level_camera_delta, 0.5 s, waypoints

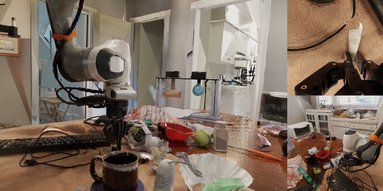R -80 235 619, 2 100 -1, 31 1 95, 12. Camera 249, 0 9 100, 100 -4 0

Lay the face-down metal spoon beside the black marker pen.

R498493511501504502488
